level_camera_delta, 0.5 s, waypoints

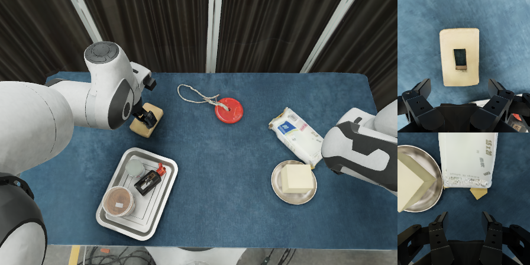R 400 765 210, 1 100 -2, 74 1 67, 50. L -201 780 354, 0 100 -1, 87 0 -49, 85. Camera 859, -1 93 37, 100 1 0

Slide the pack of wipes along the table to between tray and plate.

R500503500502499502499 L500500500500500500501
